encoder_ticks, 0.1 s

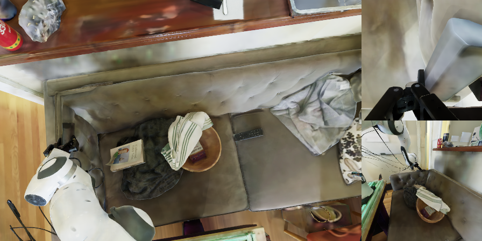R joints 34 61 12 -82 -90 147 113, 599 502 1, 65 2 -76, -5 100 -2, 57. Camera 450 3 1028, 15 -3 -99, -16 -99 0
2432,2741,2187,1115,1024,3726,3337,57

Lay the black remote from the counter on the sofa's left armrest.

2442,2758,2173,1143,1004,3746,3348,19
